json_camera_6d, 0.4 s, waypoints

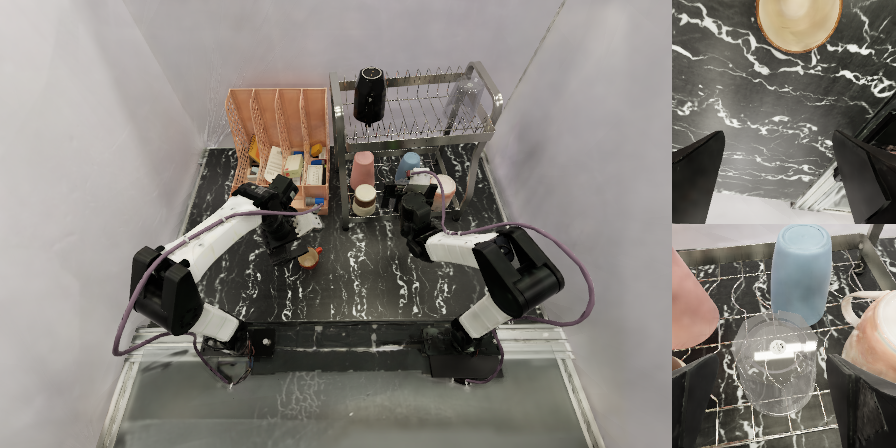R 210 -102 883, 9 -76 64, 100 7 -5, 88. L -160 73 811, 17 46 87, 35 80 -49, 88. Camera 849, -3 -51 -86
{"right": {"position": [0.210, -0.102, 0.883], "rotation": [0.001, -0.643, -0.765, 0.996, 0.066, -0.055], "gripper": 0.088}, "left": {"position": [-0.160, 0.073, 0.811], "rotation": [0.921, -0.389, 0.028, 0.352, 0.796, -0.493], "gripper": 0.088}}

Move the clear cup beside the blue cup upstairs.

{"right": {"position": [0.214, -0.116, 0.888], "rotation": [-0.010, -0.635, -0.773, 0.995, 0.074, -0.074], "gripper": 0.089}, "left": {"position": [-0.161, 0.073, 0.811], "rotation": [0.921, -0.390, 0.030, 0.353, 0.796, -0.492], "gripper": 0.088}}
